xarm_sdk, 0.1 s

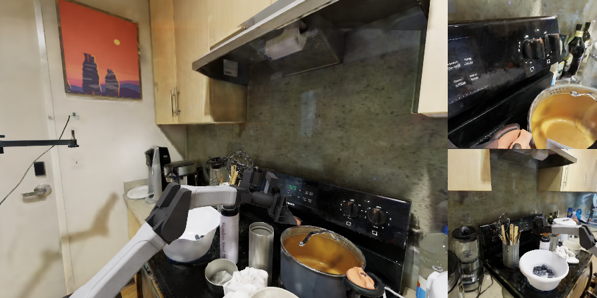R 651 -191 175, 60 -77 -23, -79 -62 2, 62. Camera 11 -435 517, 73 67 -12, 67 -74 0
arm.set_servo_cartesian([650.8, -190.9, 174.7, 174.0, -76.6, -46.1])
arm.set_gripper_position(708)

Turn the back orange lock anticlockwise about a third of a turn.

arm.set_servo_cartesian([651.0, -191.0, 174.6, 174.7, -76.7, -46.8])
arm.set_gripper_position(695)
